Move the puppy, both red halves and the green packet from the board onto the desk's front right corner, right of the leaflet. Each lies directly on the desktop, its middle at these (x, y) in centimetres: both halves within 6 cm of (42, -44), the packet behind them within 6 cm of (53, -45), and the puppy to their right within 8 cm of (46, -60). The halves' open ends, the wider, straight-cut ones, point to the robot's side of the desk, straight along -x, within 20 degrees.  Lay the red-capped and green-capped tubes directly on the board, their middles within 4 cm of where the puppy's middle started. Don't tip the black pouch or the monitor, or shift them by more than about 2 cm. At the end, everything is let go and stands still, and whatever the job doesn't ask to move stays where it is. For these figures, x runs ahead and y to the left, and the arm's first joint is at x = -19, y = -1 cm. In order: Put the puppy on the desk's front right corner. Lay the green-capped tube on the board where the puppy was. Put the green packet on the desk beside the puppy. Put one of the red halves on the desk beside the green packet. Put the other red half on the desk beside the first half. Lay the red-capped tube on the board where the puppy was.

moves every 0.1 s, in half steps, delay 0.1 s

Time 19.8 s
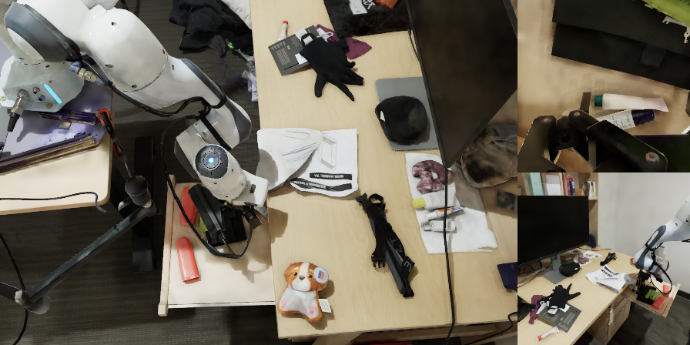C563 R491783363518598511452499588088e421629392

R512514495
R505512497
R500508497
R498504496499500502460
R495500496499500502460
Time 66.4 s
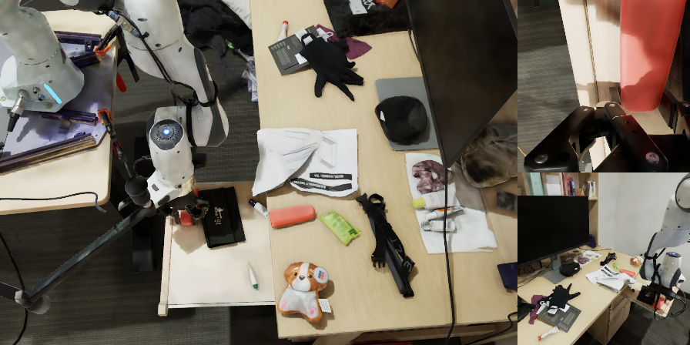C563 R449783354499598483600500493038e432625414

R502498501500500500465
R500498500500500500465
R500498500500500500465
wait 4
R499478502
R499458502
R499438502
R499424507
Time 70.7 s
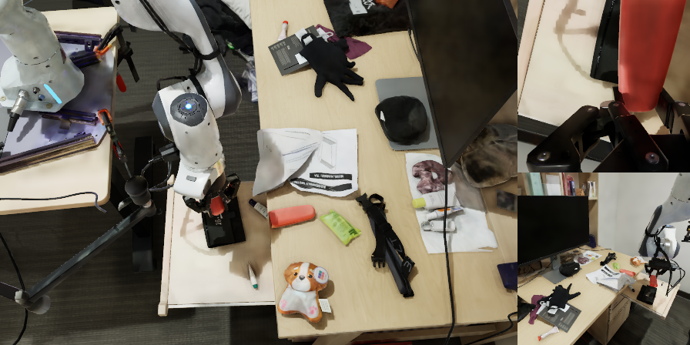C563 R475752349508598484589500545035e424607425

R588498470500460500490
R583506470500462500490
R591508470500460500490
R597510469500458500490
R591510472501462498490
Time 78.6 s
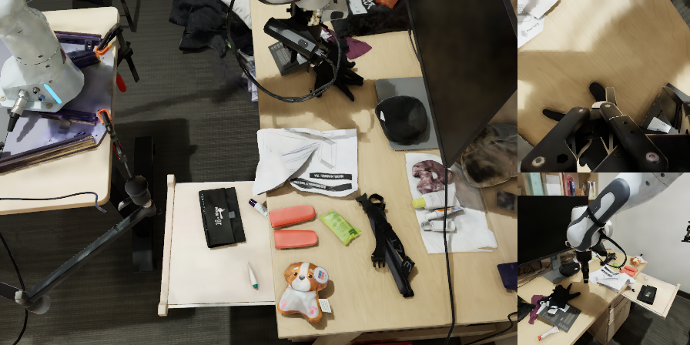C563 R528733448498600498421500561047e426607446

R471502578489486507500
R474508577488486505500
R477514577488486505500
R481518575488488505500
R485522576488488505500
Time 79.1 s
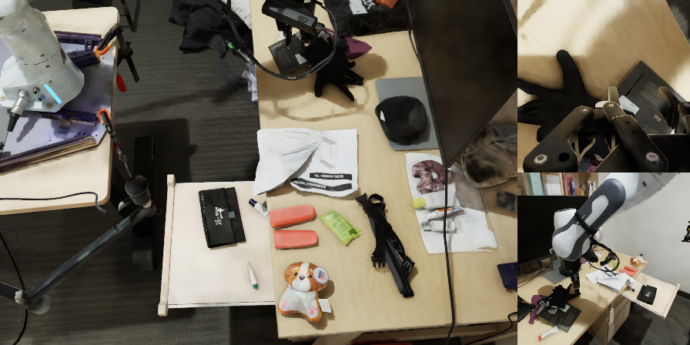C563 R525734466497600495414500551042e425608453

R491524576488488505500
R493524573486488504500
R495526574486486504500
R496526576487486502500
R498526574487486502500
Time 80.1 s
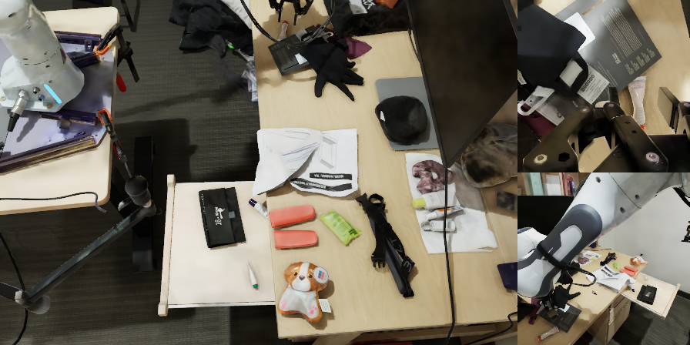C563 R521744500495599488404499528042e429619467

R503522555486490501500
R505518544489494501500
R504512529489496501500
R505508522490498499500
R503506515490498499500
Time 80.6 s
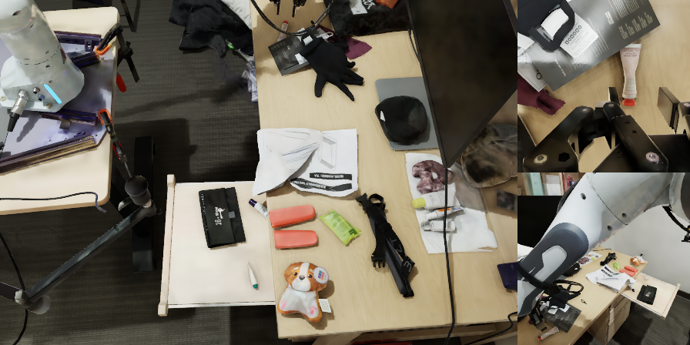C563 R521748511495599485402498520042e430626473

R502504513490498499500
R501504511490500499500
R499502510490500499500
R499502510490500499500
R499502510490498499500
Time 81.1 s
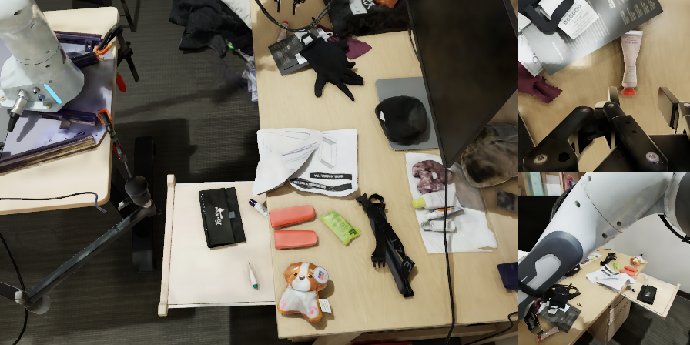C563 R521750515495599484402498518042e431629475

R499500504491500498500
R500500500493500499500
R500498494493502499500
R499496492493502499500
R498496490493502499500
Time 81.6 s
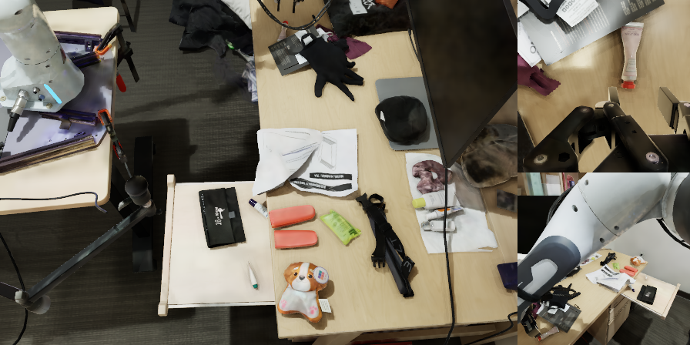C563 R522751518496598483401499516042e431631476

R498496490492502501500
R498496493493502499500
R498498496494504498500
hold
hold
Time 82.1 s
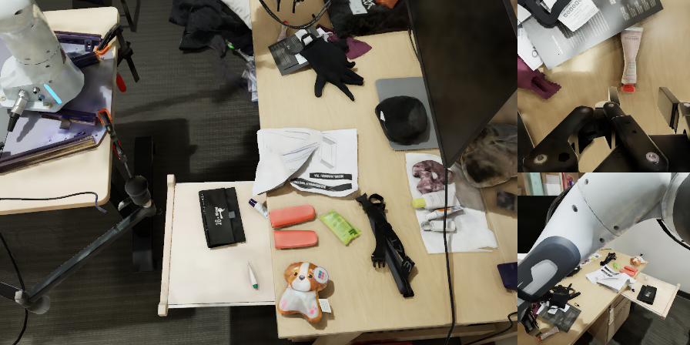C563 R521750517496598481401499517042e431631476

hold
R501500496
R501500496
hold
hold
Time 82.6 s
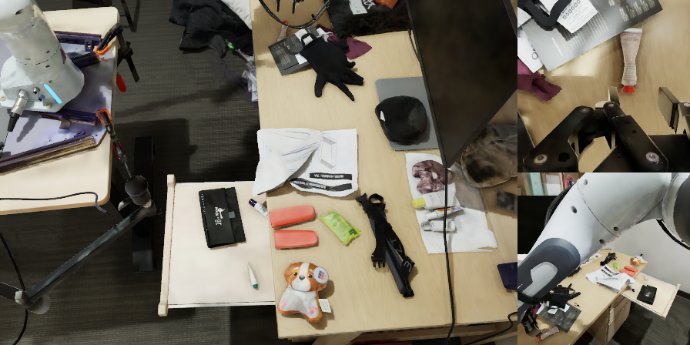C563 R521750516496598480402500518042e430631477

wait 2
R498524496502504501500
R498546490500508500500
R498566487500508500500
R499576489503506500500
R505570494
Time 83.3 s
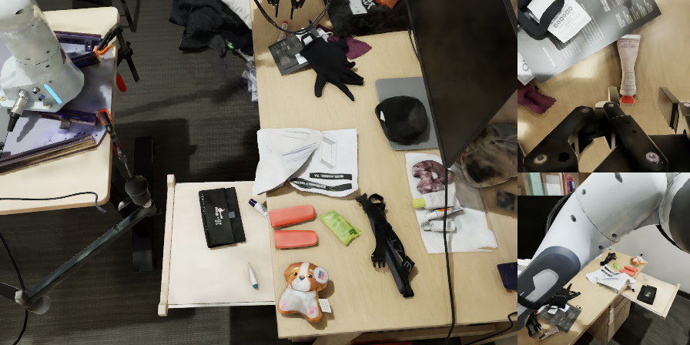C563 R520756514494597478402499521042e431633477

R508560496
R512536502
R513518506
R514506509505502497500
R514500509505502497500
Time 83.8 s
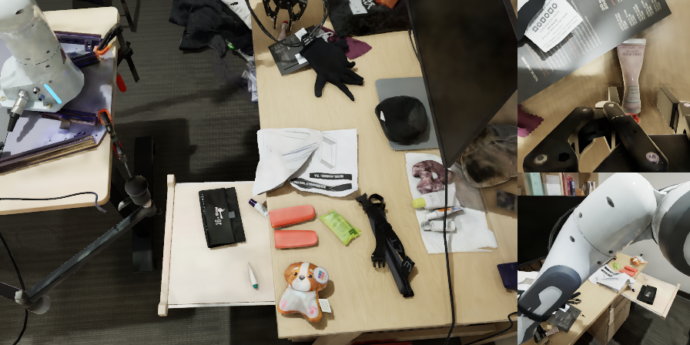C563 R519764512494597477402499521042e433638478

R509502508
R505504504
R500506503
R497504503
R496502505502500501460
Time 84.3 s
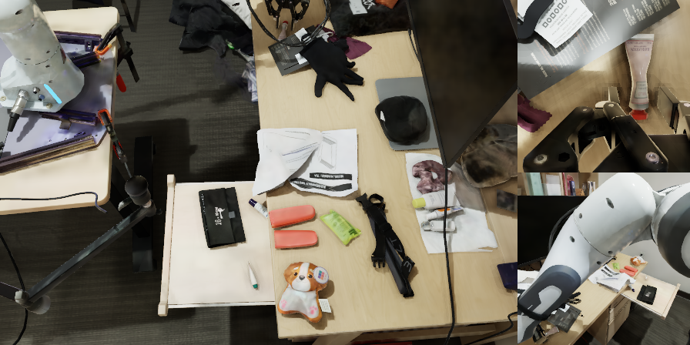C563 R521764513496598479402501522042e433639477

R496500505502498501460
R497498503502498501461
R497498503502498501470
R499498502502498501480
R500498500502498501483
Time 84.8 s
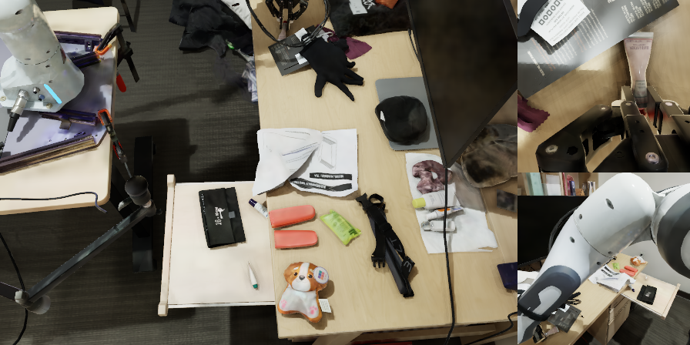C563 R521765513496598480402500522017e433639477

R500498500500498500484
R498498499499498502484
hold
hold
hold
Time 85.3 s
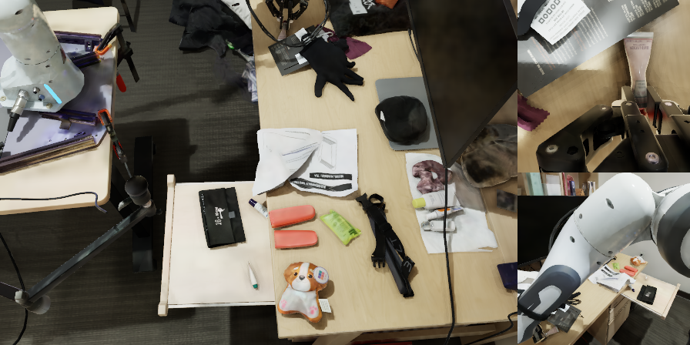C563 R521765514495598480402500522016e433639477

hold
R497486516
R497474531
R496454533
R495438527
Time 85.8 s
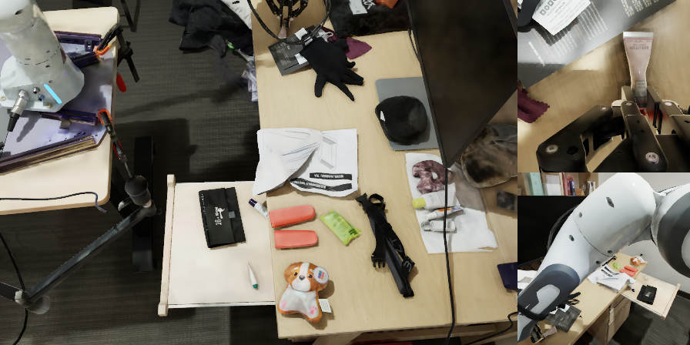C563 R521763516495598480402500521016e433639478

R494448513
R492462504
R490476497
R488488495
R488490495
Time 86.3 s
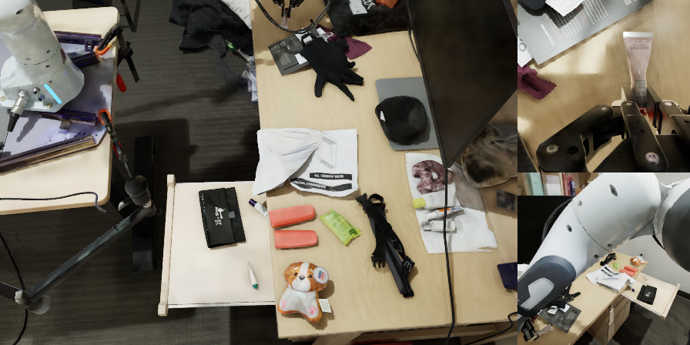C563 R522757519496598480402500520016e432637478

R488490495
R490490497
R493492496
R493494496
R494496495
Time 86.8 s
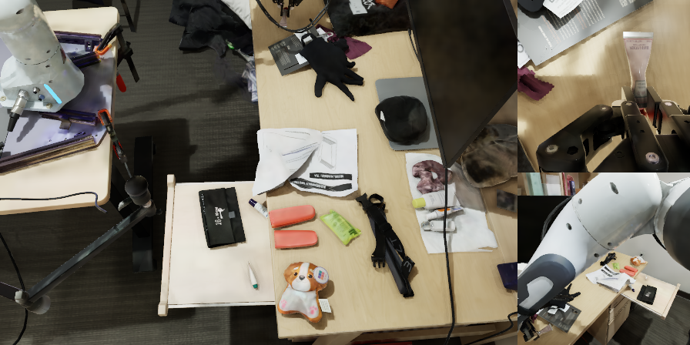C563 R521756519495598480402499520016e432636478

R495500493
R497500495
hold
hold
hold
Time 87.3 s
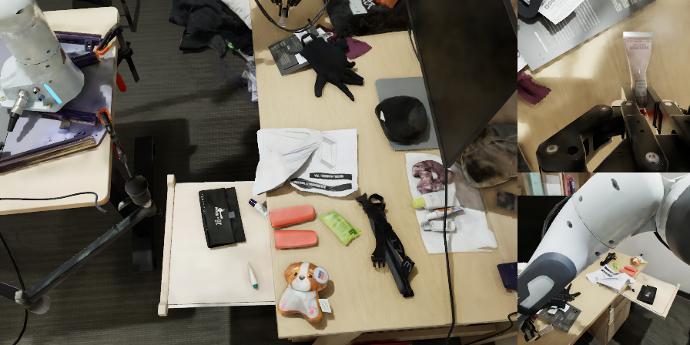C563 R520756518494598479402499521016e431635479

R504502501
R505502504
R505502504
R505502504
R505502504
R504502501
R504502501
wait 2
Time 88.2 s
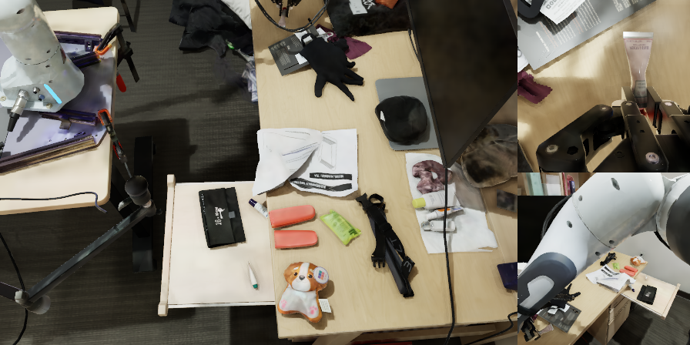C563 R520756518495598479402500521016e431634478

hold
R497492479
R492484457501498498490
R484472432502496501490
R476460414502494501490
R471452410500492503490
R467448406500490503490
R464448407500488503490
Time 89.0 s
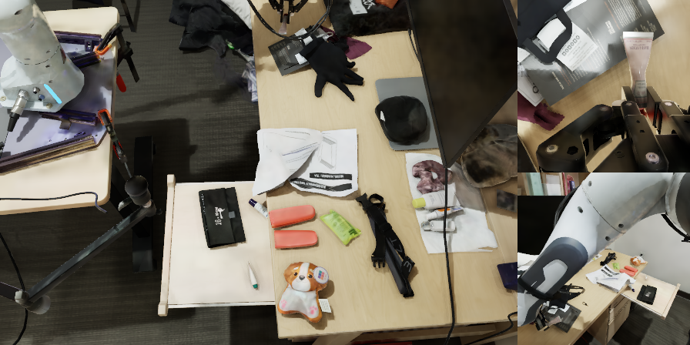C563 R520752507496598479402501522016e430627474

R463450411500488503490
R463450408500488503490
R464450407499486502490
R467452412500486500490
R466454411500486500490
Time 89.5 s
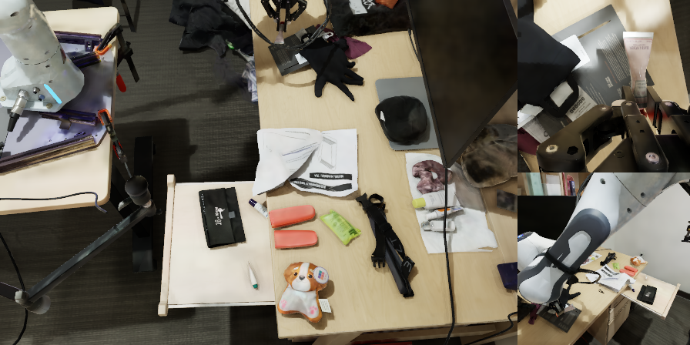C563 R517745491495598480402500520016e426615467

R467454409500486500490
R467456412499486502490
R468458410499486502490
R468460410500484500490
R471464413498484499490
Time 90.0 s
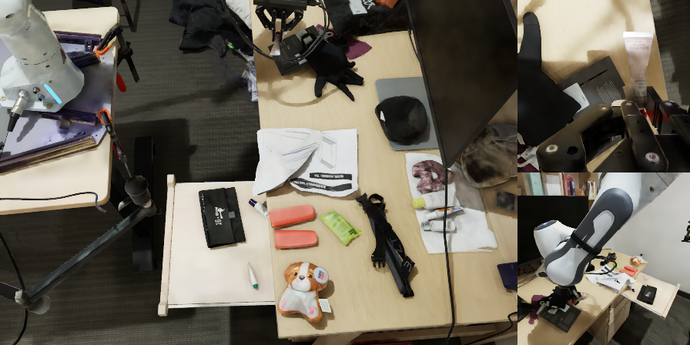C563 R512738474496598480402499517016e422605460

R471466410498484499490
R470470409498486499490
R471472413500486500490
R470474412500486500490
R471476410500484500490
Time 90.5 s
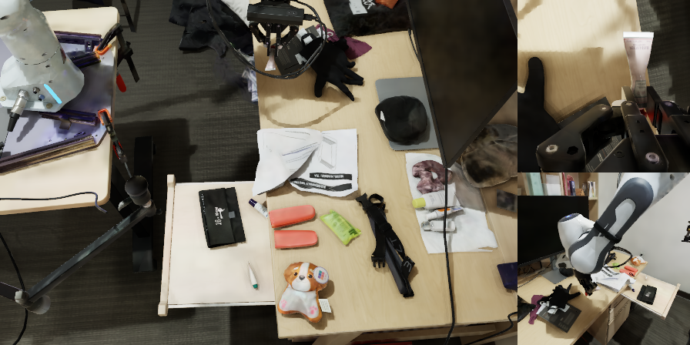C563 R508735457496598480401499514016e417599453

R471480413498484499490
R473484411498484499490
R471486410498484499490
R473488414498484499490
R474490413498484499490
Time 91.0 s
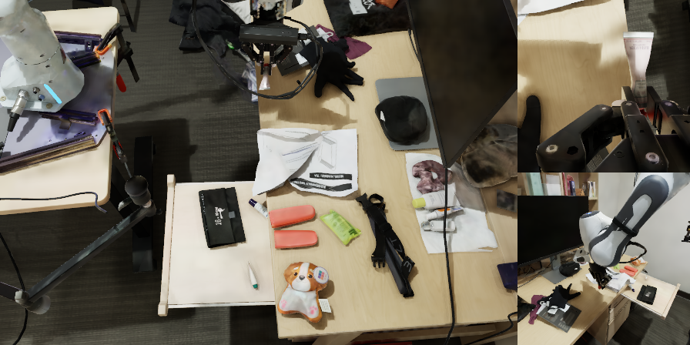C563 R503734440497598480401499511016e414595447

R476492411498484499490
R476492414498486499490
R477494413500486500490
R478496411500484500490
R481498414498484499490
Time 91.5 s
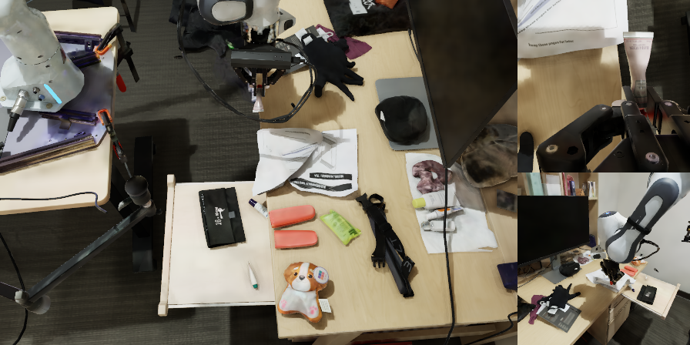C563 R499735423498598480400499508016e412593441

R483500412498484499490
R483502412497484500490
R484504416497484500490
R487506413497484500490
R488510412500484500490
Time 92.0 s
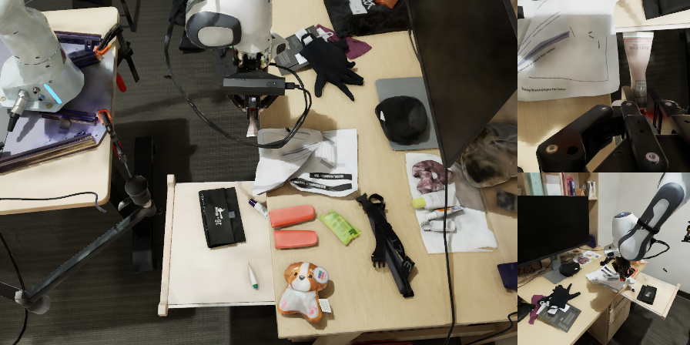C563 R494736406499598480400500504016e411593436

R490514413499486502490
R492520410499486502490
R495526410499486502490
R499530415500484500490
R501532412500484500490
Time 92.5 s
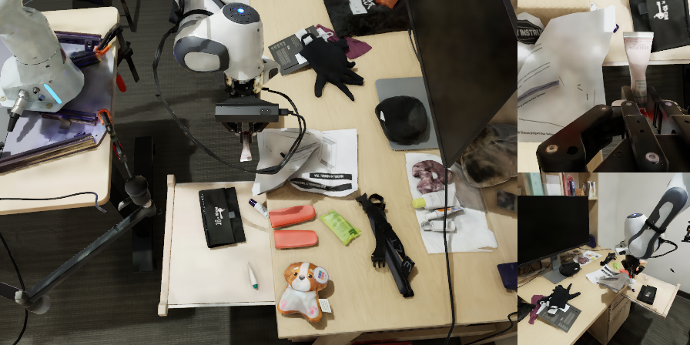C563 R490738390499598480400499501016e411594430

R504534409500486500490
R507532411500486500490
R511534410500486500490
R512534408500486500490
R514534412500488500490
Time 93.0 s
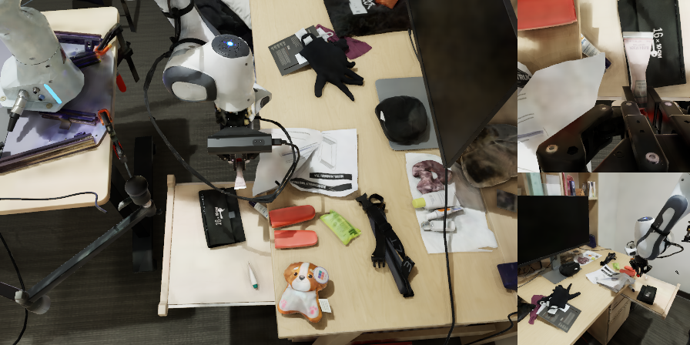C563 R485743373500598479400499497016e413597423

R514536412500488500490
R514538412503488500490
R516538416503486500490
R517538412503486500490
R515540411501486498490
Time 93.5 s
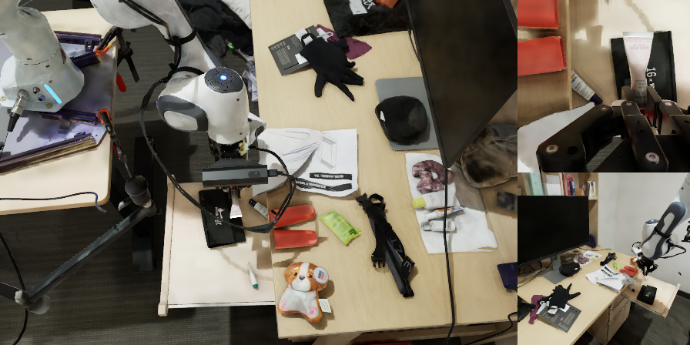C563 R482747356500598478400499494016e415602414

R517540415501488498490
R517546415504488498490
R517552415504486498490
R517552420504486498490
R518568429503486497490
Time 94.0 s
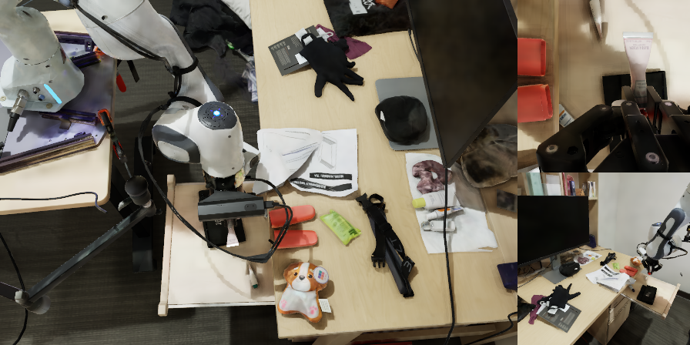C563 R480753340501598478400499491016e416609405

R520582439503486497490
R525570461503488497490
R527578471504488498490
R530580480504486498490
R530572483503488497490
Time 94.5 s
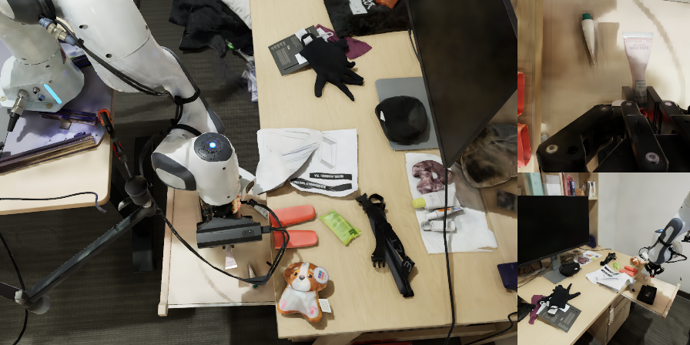C563 R478764331501598478401498487016e419618398

R527570484503488497490
R526562485503488497490
R524556487503488497490
R523548488503490497490
R523542491503490497490
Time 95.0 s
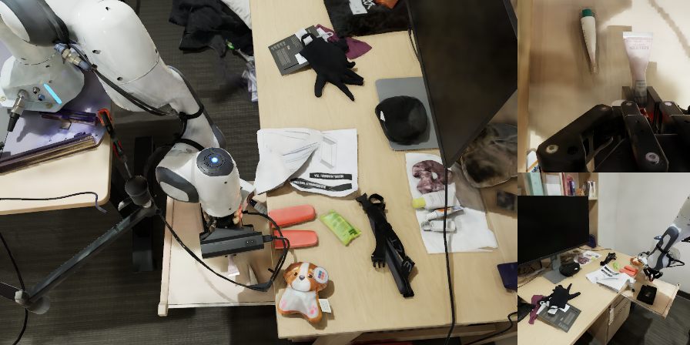C563 R479774329502598479401498484016e421626394

R522536492503492497490
R524534494503492497490
R522534495503492497490
R521534497503492497490
R521530497503492497490
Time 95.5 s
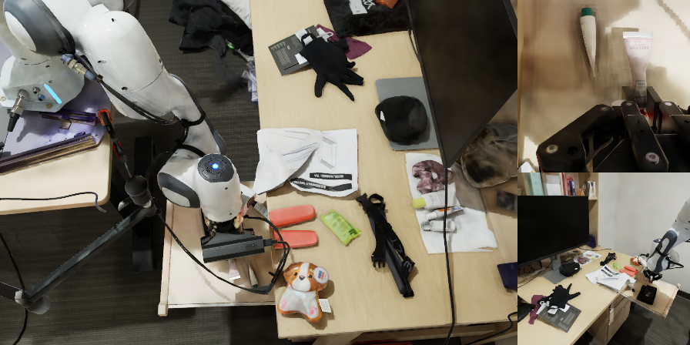C563 R479778329502598478401499483016e422630393

R521524497503492497490
R521518497503492497490
R521516497503494497490
R520514498504494498490
R515512497503494500490
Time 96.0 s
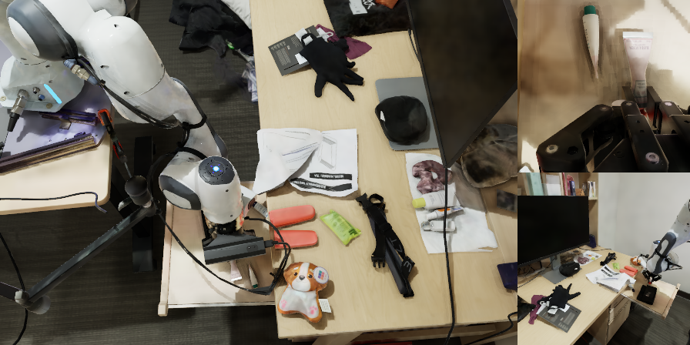C563 R480780329503598479402499482016e422632392

R508510499
R503506500
hold
R497498503500500503514
R496496502500500503512
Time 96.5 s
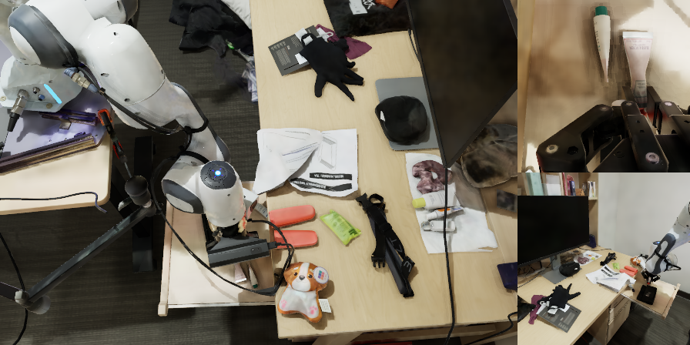C563 R482782328505598480402500480016e422634391

R496496502499500502512
R496496502
R496496502
R496496502
R496496502
R496496502
R496496502
R496496502
R496496502
R496496502
R497496503
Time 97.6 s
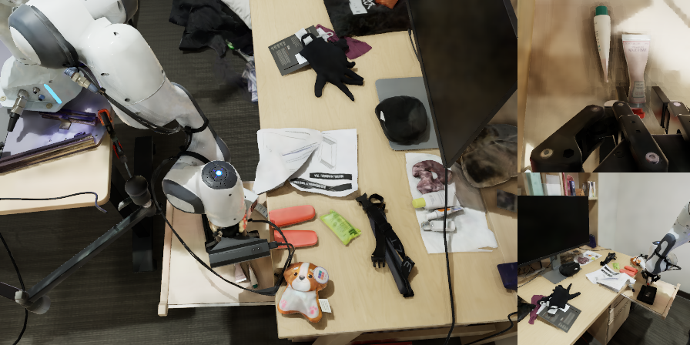C563 R482782328504598480402500479028e422634391

R497496503
R499496502
hold
hold
hold
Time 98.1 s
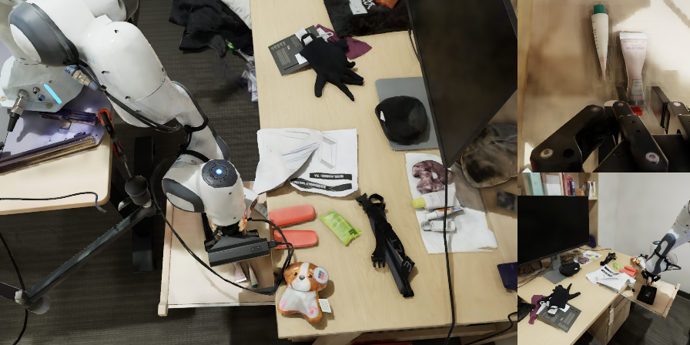C563 R481781328503598479402499480028e422633391

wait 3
R502482501
R502464504
R499442507501500498510
R498428509503500500510
R494422513502500501526
R493422518503500503518
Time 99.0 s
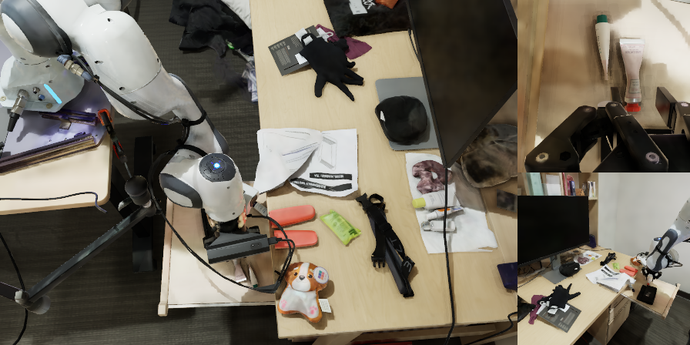C563 R482774328505597478402500480039e421628393

R490426521505500504534
R490426521505500504525
R492432522505500504530
R492436522505500504522
R494458519505500504513
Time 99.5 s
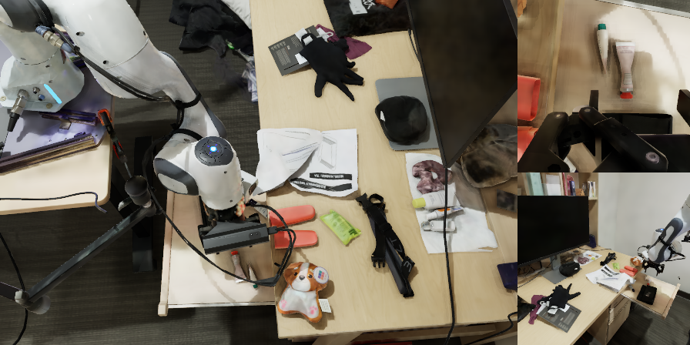C563 R482761329505597478402500480080e417618396

R494476516
R497492513
R498500512
R499502510
R502500507
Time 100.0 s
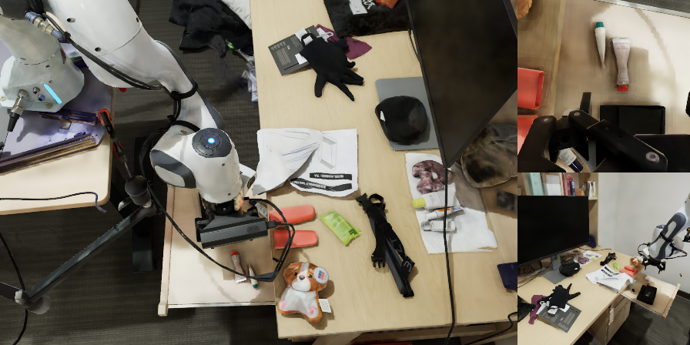C563 R481757330504597478402500481088e415614397

R503498505
R503498500
R503498497
R502498494
R502500494
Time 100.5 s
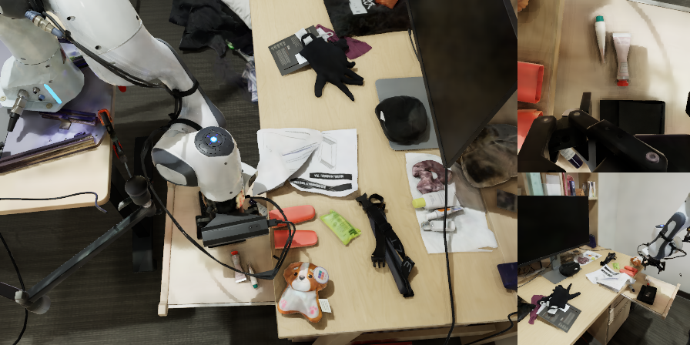C563 R481756332503598479402499480088e415614398

R502500494
R503502497
R503502497
R503504500
R503504500
R501504498
hold
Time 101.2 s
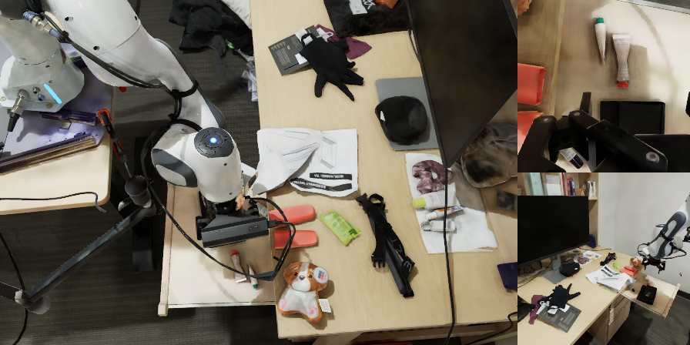C563 R481756331503598480402499481088e415614397

hold
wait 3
R501504498
hold
hold
hold
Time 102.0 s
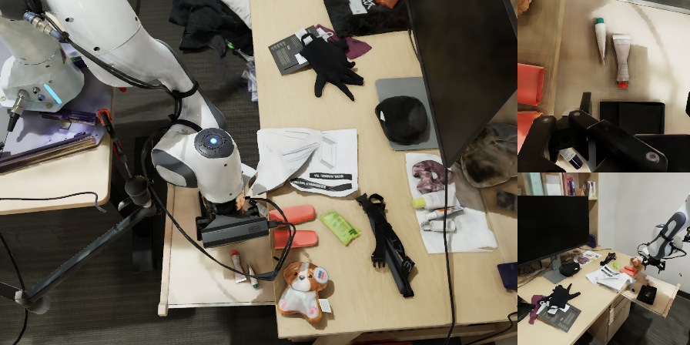C563 R481756331503598480402499480088e415614397

hold
hold
hold
hold
hold
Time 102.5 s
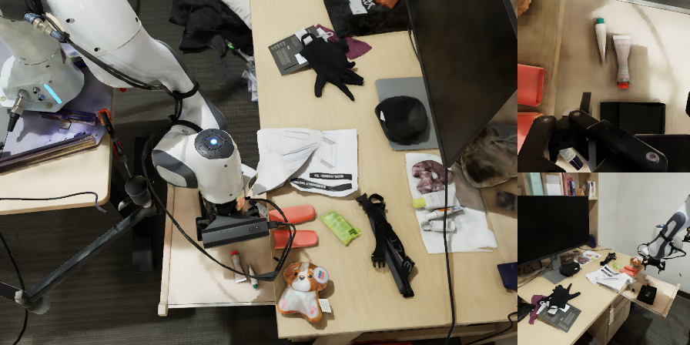C563 R481757331503598480402499480088e415614397

done
